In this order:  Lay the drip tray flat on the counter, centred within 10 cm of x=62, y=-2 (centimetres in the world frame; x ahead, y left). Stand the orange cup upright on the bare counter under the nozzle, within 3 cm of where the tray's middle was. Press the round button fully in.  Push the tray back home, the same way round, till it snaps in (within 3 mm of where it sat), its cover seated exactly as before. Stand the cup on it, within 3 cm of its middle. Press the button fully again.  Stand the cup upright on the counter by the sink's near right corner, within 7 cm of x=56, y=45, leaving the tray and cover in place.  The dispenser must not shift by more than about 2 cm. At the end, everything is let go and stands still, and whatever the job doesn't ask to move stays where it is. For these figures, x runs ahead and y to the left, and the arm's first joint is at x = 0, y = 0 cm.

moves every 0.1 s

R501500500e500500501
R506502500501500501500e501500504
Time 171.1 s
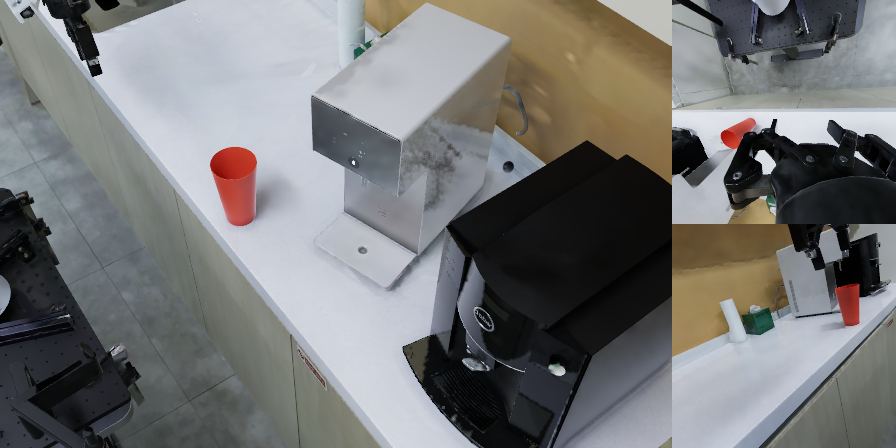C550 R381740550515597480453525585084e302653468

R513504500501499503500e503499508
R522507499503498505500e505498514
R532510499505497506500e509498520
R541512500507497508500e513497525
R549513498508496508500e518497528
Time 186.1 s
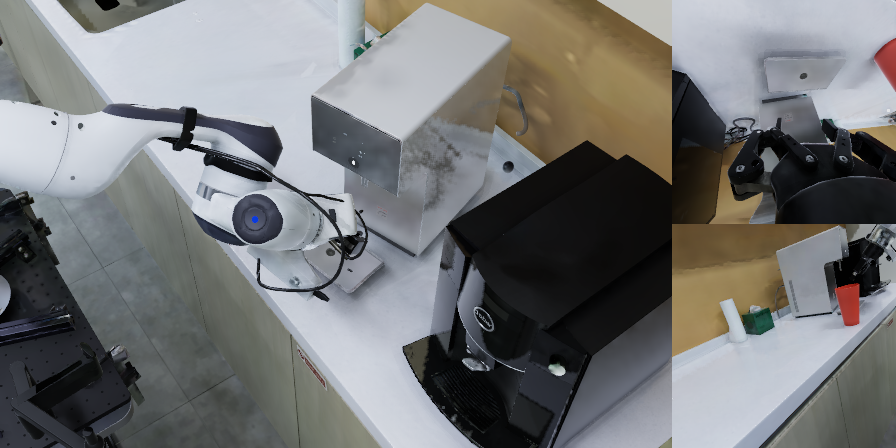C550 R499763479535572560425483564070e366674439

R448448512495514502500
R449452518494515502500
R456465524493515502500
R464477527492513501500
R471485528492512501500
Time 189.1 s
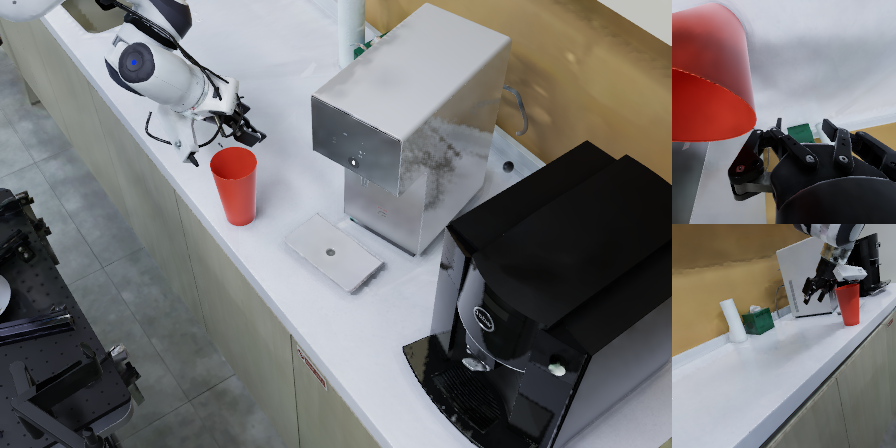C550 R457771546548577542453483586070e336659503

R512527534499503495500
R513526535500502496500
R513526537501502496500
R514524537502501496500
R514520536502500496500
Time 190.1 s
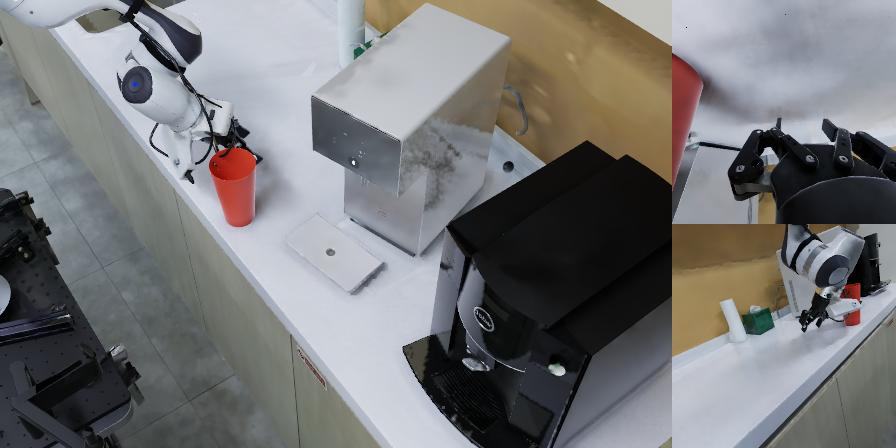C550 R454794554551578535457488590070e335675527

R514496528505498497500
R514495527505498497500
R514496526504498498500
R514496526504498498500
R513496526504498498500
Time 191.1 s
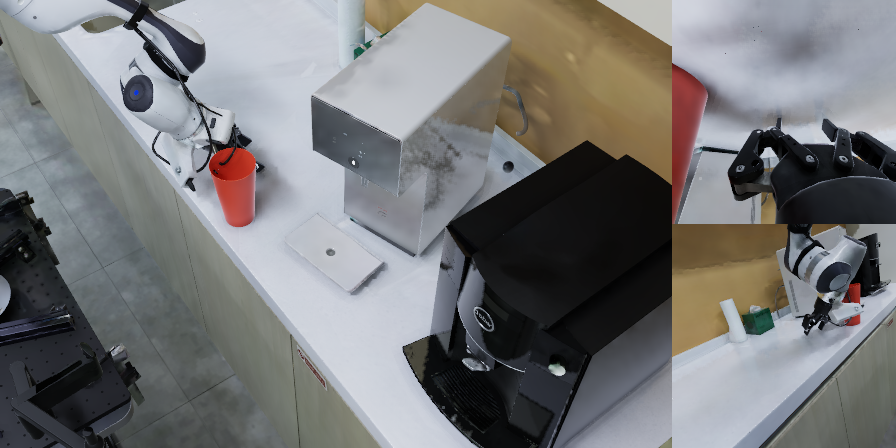C550 R454798552552578534458489590070e335678530

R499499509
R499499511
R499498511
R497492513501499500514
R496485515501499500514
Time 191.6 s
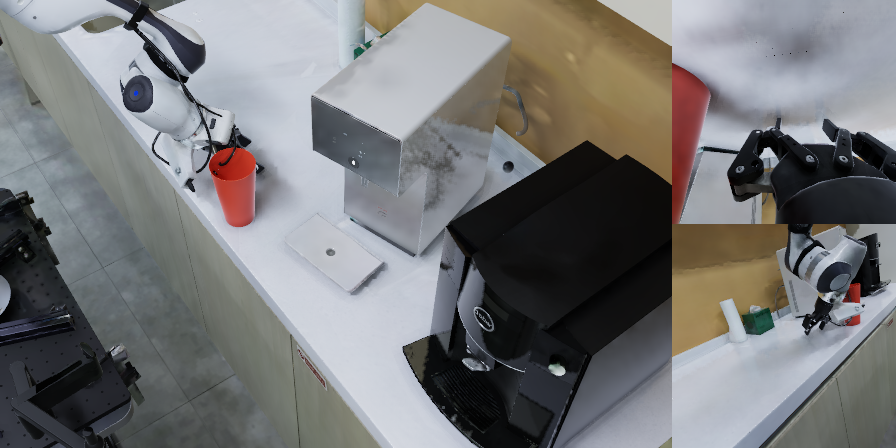C550 R454798551552579533458489590075e335678530

R494478517501500500512
R493470520
R489464519502503499500
R483462516502506498500
R475462510502510497500
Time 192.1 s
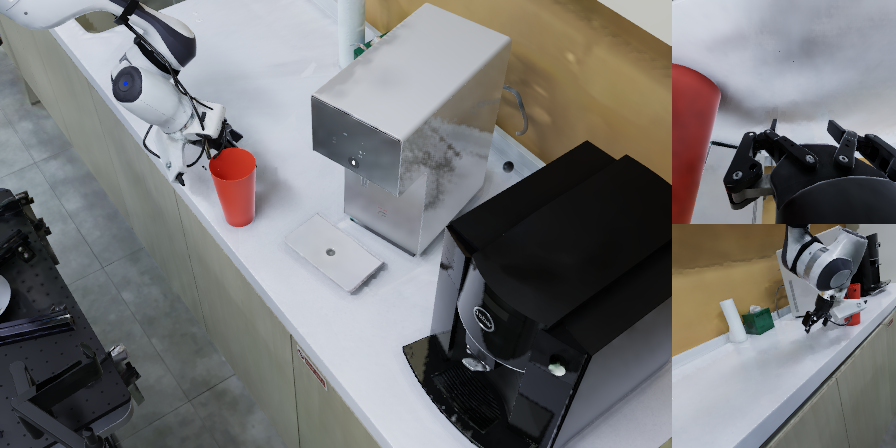C550 R450794550554579528461494592084e331675528

R468462507501512496500
R465463502501515495500
R463465499502516495500
R466468494502517495500
R470470489502517495500
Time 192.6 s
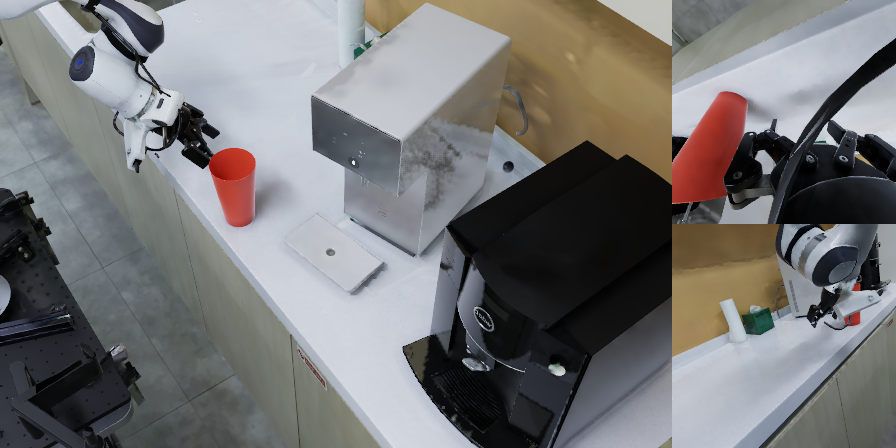C550 R437786543563576513479501598084e320671525

R478474483503517494500
R484477478504517494500
R493481472504517494500
R500485470503517493500
R504487482503512494500
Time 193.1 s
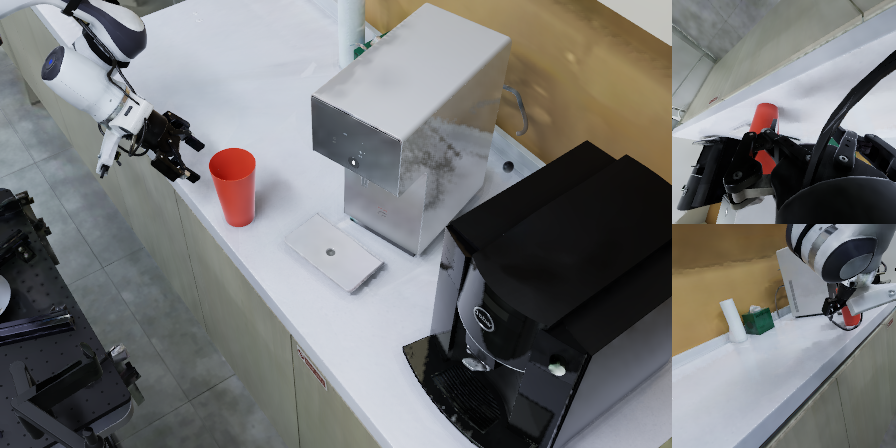C550 R431783530567574501497502600084e312670523

R506488485503511494500
R507487490504510494500
R506487492504509494500
R506488496504507494500
R506488500504506494500
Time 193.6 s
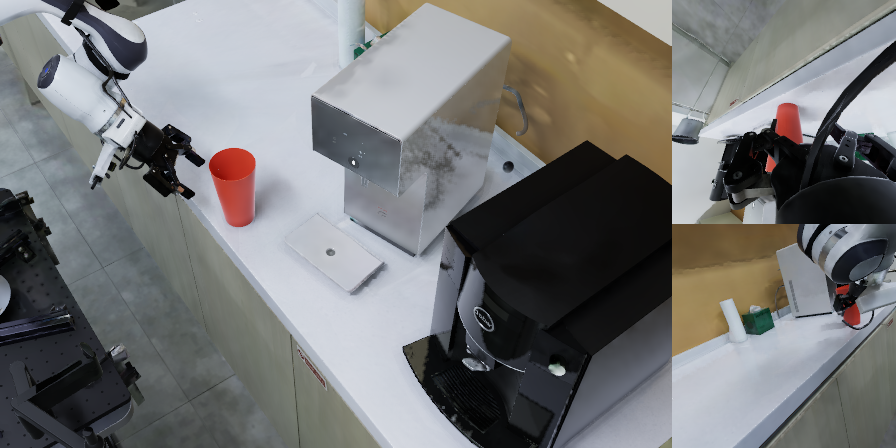C550 R431782518569572492509503600084e310673526

R506489504504505495500
R506490507504504495500
R506490509504503495500
R506490509504503495500
R506491510504503495500
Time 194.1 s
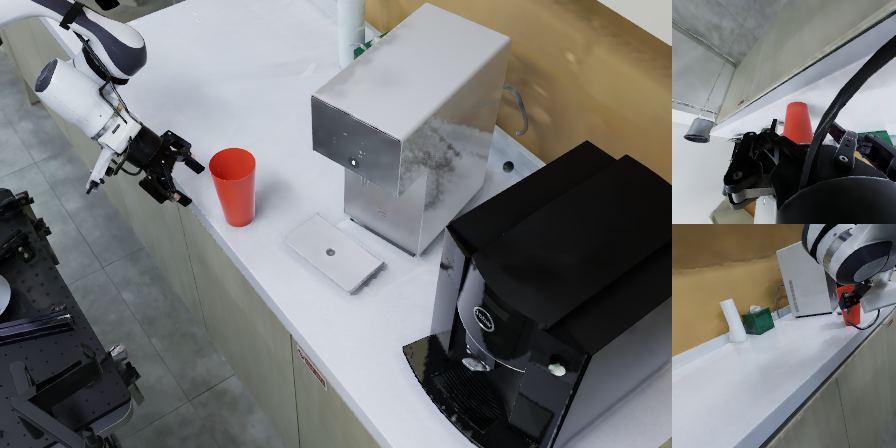C550 R431782512570570487515503599084e308675528

R506491510504503496500
R507491513504502496500
R507491516505501496500
R507491517505500496500
R507491519505500497500
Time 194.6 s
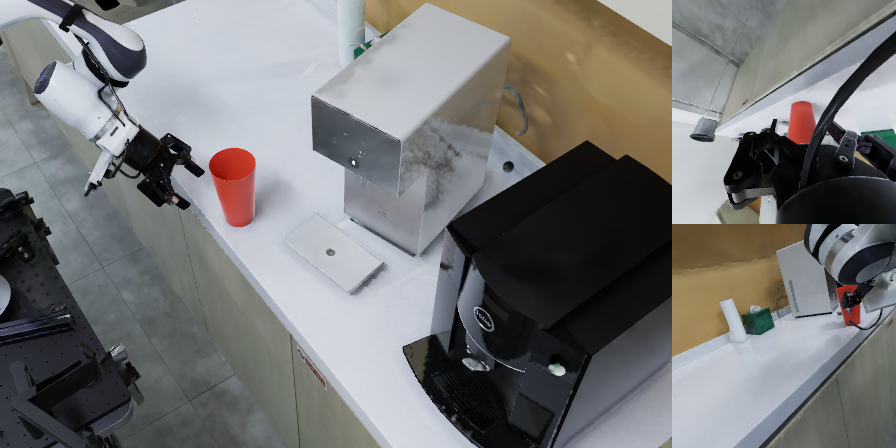C550 R431782510570570485517504598084e307676528

R506492520505500497500
R506492521505499497500
R507492520504499497500
R507493516503499498500
R506496509
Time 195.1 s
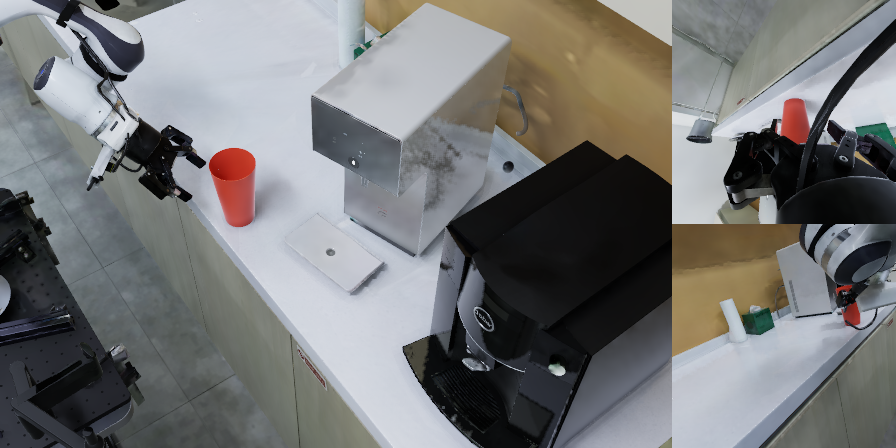C550 R432780515572568488517499599084e306676528

R504498503
R502500499
R501501497
R501501497
R501501497
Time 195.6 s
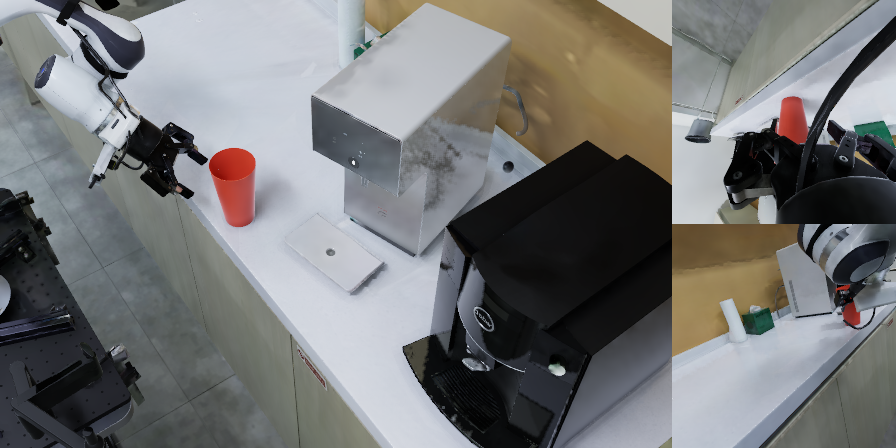C550 R432779516572568489517498599084e306676529

R501501497
R500502498
R499502499
R499502500
R498502501
R498502501
R498502500
R498502500
R498502500
R498502500
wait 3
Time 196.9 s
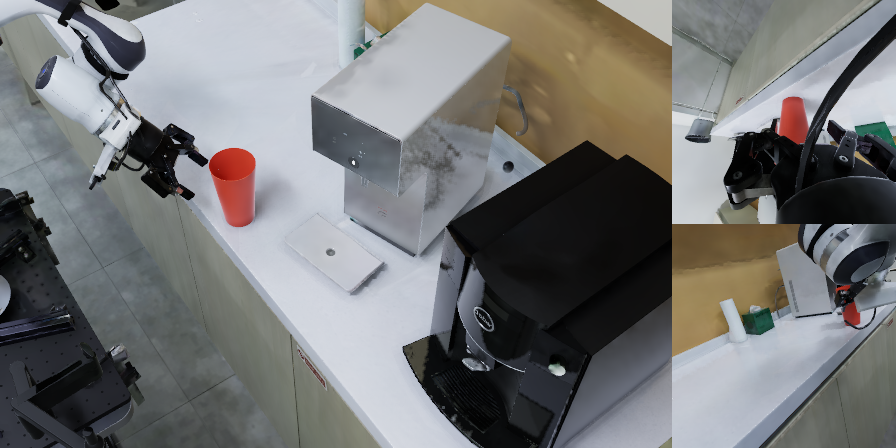C550 R433780515572568488517499599084e306676529

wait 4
R505503498500500499500
R509505496
R512506494499500498500
R511504493498500498500
R512502494497500497500
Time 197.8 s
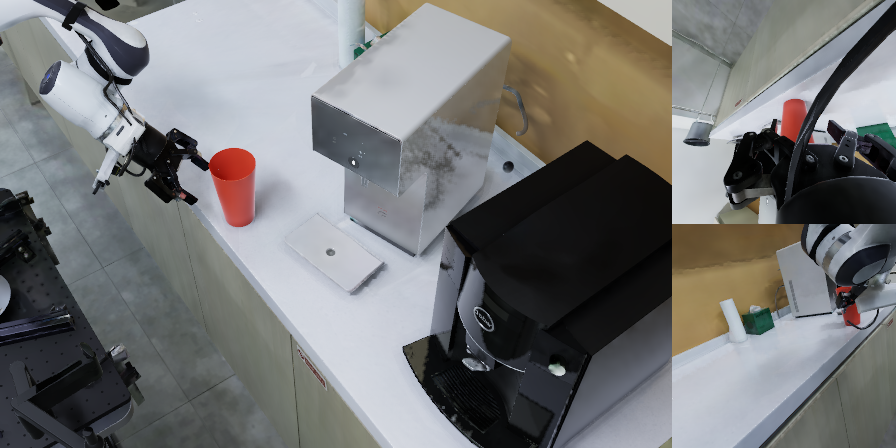C550 R434782514571569489517498599084e308677530

R512501495497500496500
R512501496497500496500
R514501496497500496500
R514501496497500495500
R513500498498500496500
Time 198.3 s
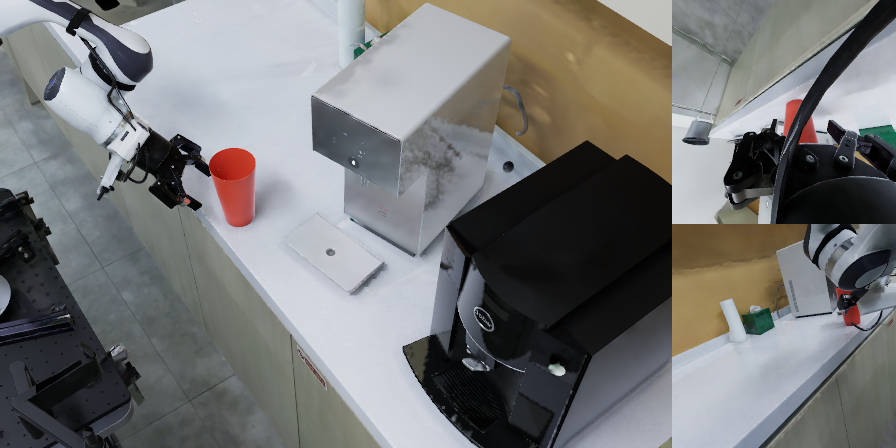C550 R436784512572569489516499599084e308680533

R511498499498501496500
R509497501499501496500
R508496502499501496500
R508496503499500496500
R508496503499500496500
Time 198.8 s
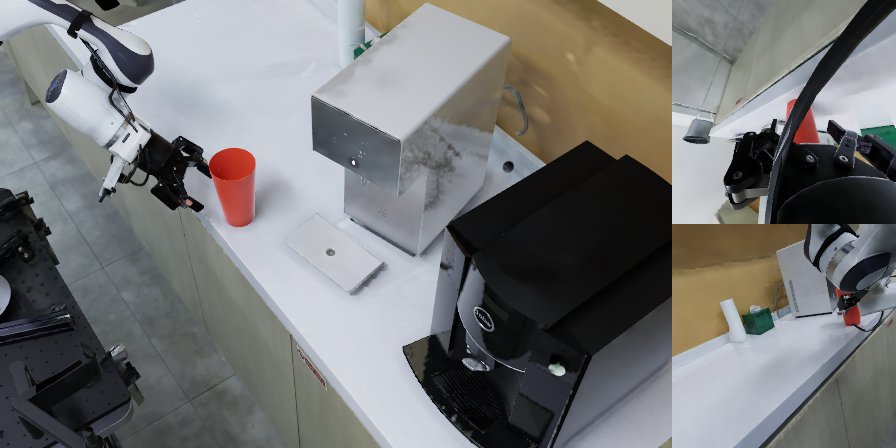C550 R437784512573568488516500599084e308682534

R507496502499501497500
R505498501
R503499500
hold
hold
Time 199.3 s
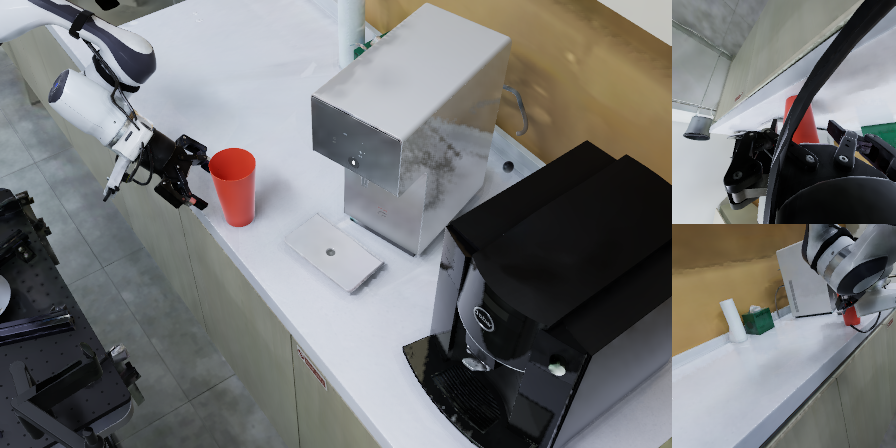C550 R439783512574566487517500599084e307685536

hold
R498499500
R498499500
R498499500
R498499500
R498499500
R498500500
R498500500
R498500501
hold
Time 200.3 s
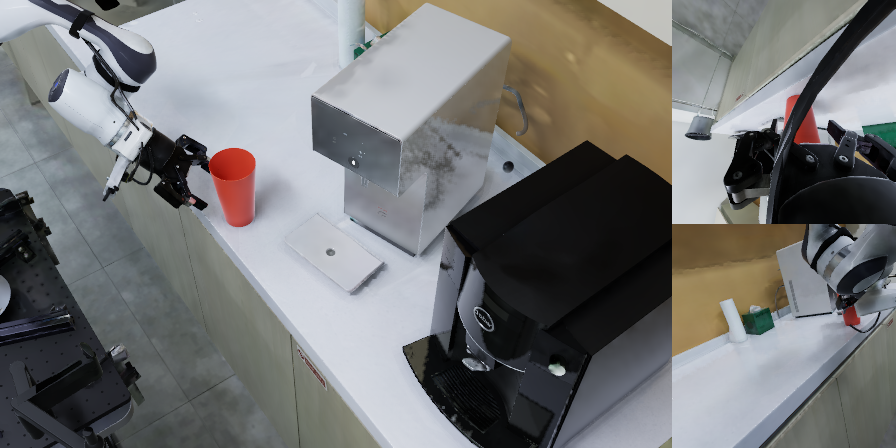C550 R439783512574566487518500598084e308685536

hold
hold
hold
hold
hold
hold
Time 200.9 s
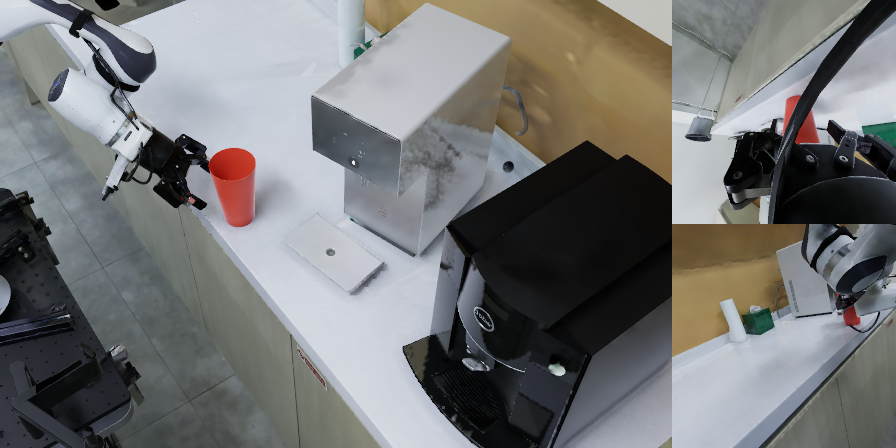C550 R439783512574566487518500598084e308684536

R508501498
R515503497499499499500
R520504496
R519504496
R519505496
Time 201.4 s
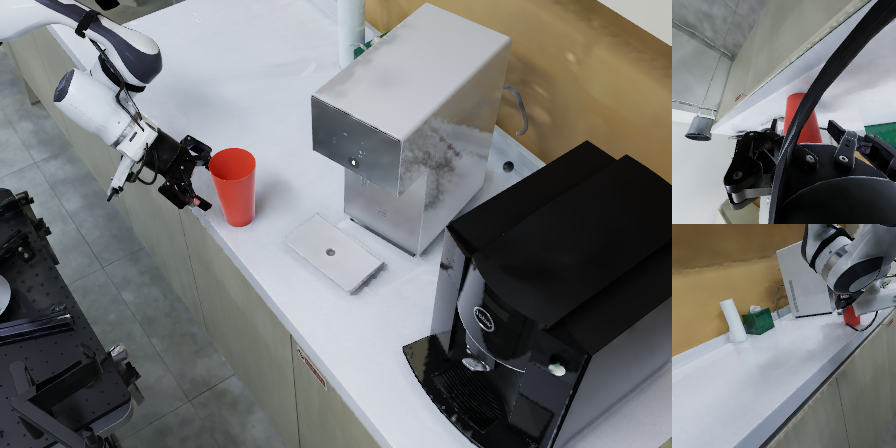C550 R441783512574566486518500598084e310684536

R518505498
R517505499
R517506499
R517506499499498498500
R517506498499498498500
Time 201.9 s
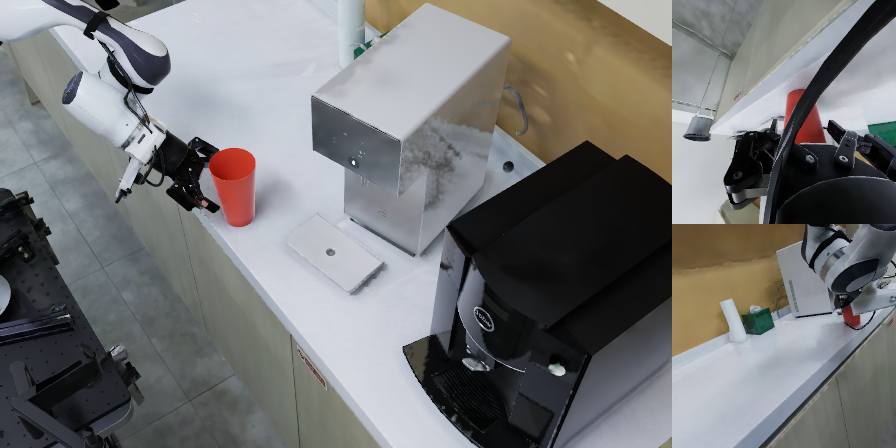C550 R445784511574566486519499598084e314685538

R516506498499498498500
R513505498
R510505499
R508504500
R507504500
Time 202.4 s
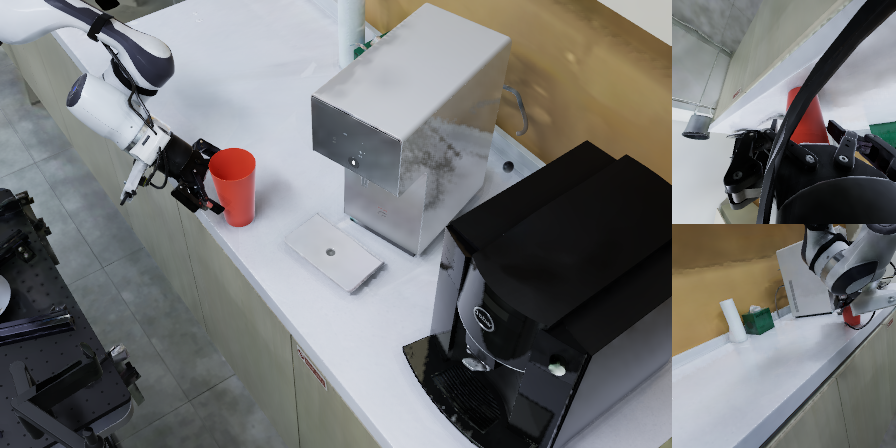C550 R447784510575565486518500598084e315688539

R506504500
R506504499
R504503499
R502502499
hold
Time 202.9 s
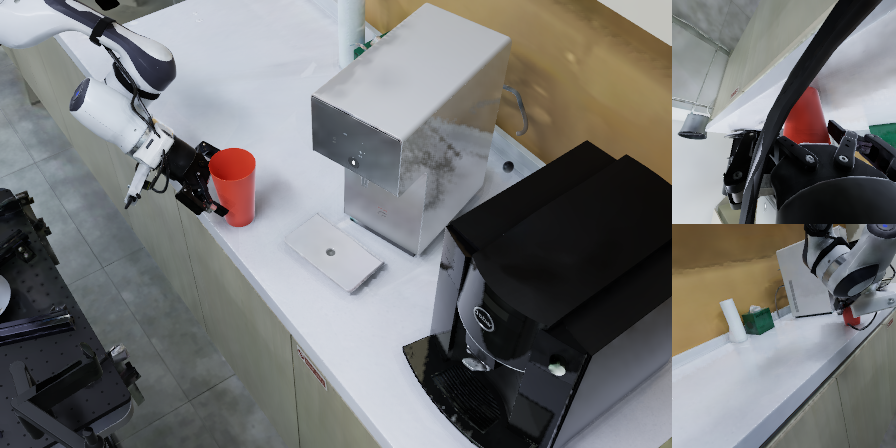C550 R449786510575564487517500599084e315690541

hold
R499499502
R499499502
R499499501
R498499501
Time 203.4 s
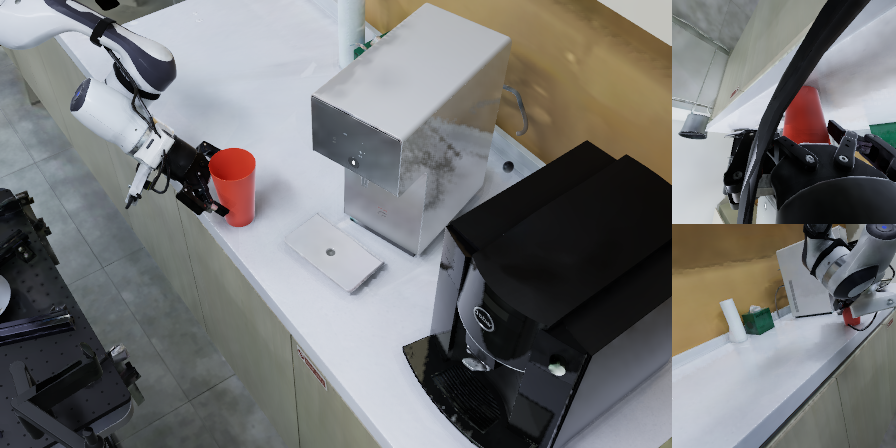C550 R449786510576564487517500599084e315691542

R498499501
R498499500
R498499500
R498499500
R498499500
R498499500
R498499500
R498499500
hold
R499499499
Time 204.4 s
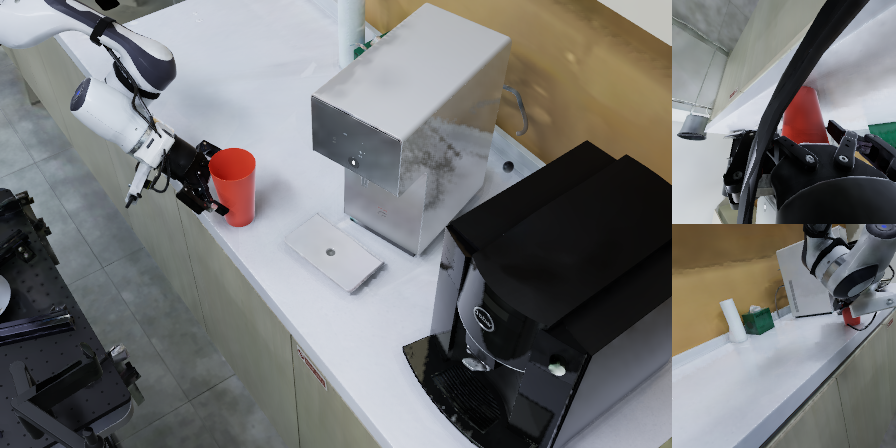C550 R449786511575565487517499599084e315691541

R499499498
R499499498
R499499498
R499500498
hold
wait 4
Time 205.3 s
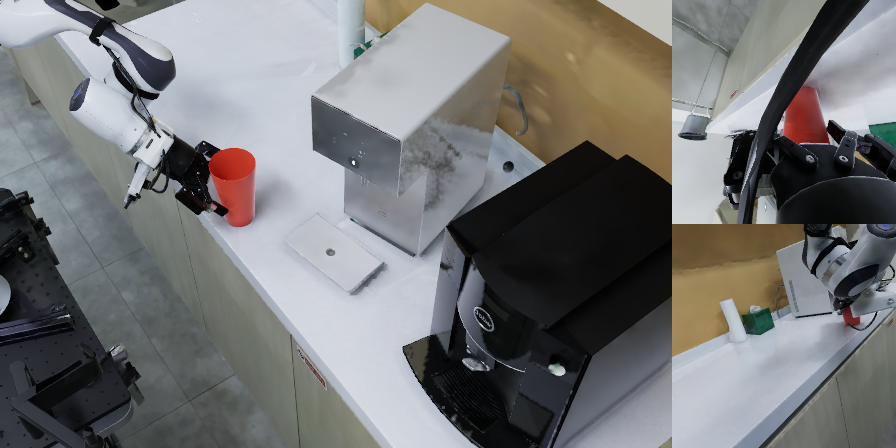C550 R449785510575565487517500599084e315690541

R500499500499500500466
R500499500500500500466
R500500500500500500468
R500500501500500500478
R500500500500500500479
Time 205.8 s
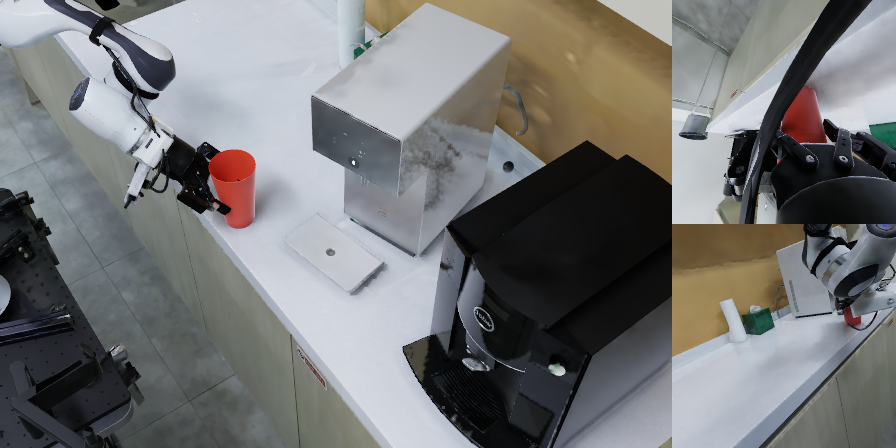C550 R449785510575564487517500598071e315690541

R500500501500500500479
R500500500500500500479
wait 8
R504493502
R507485504500499500490
R520486513500496500490
R531489521501494500490
R534494522502494500490
R541498523501493501490
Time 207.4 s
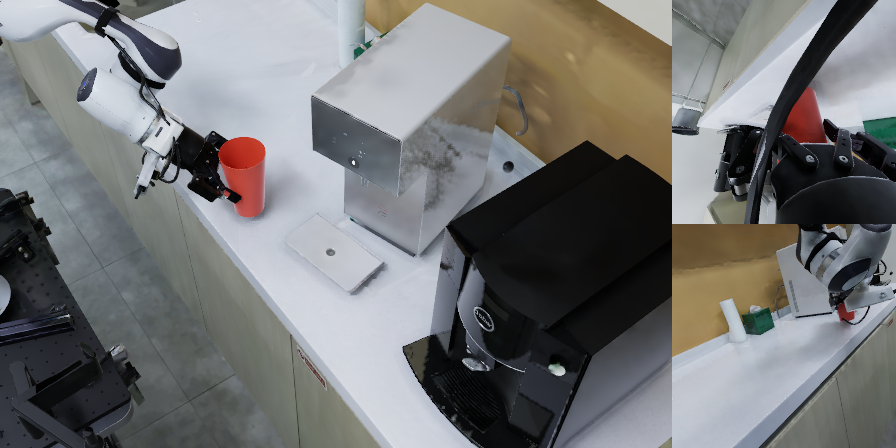C550 R454781514576564489513501599071e317688540

R545503524501492501490
R545506525501492501490
R547507527502492501490
R548507528501491501490
R546508528501491501490
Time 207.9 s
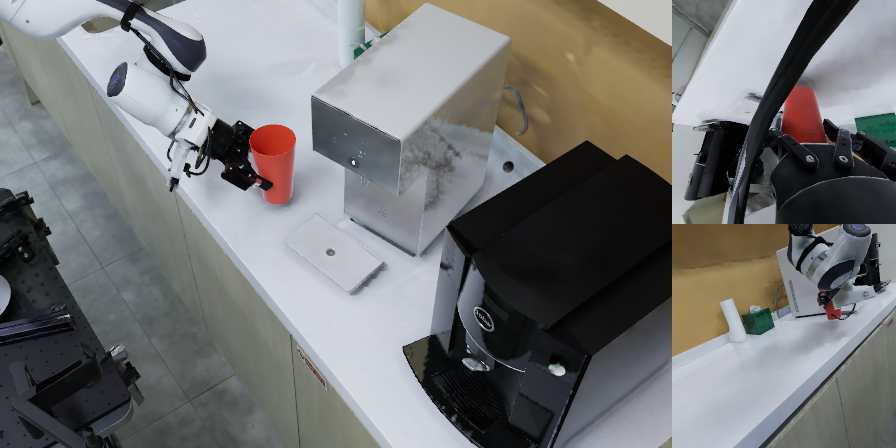C550 R469779522577564497504501600071e328689540

R548508528501491501490
R549509529501491501490
R547510527501492501490
R546511526501493501490
R543513524501494501490
